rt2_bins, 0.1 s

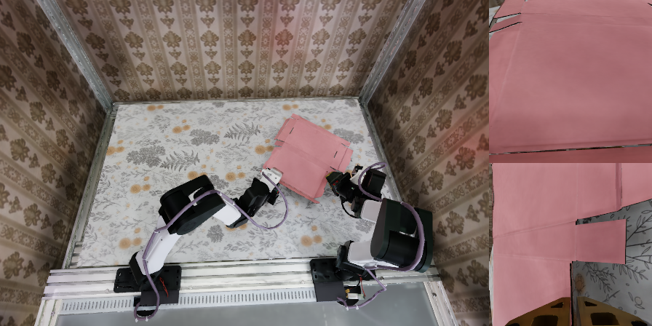R 309 -314 61, 77 38 -51, -32 -46 -83, 1. L 319 -122 48, 74 -59 -31, -63 -78 -1, 0. Camera -146 25 935, 52 -3 -86, -5 -100 1

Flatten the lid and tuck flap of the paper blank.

0 128 127 127 127 128 128 255 127 127 127 129 128 128 255
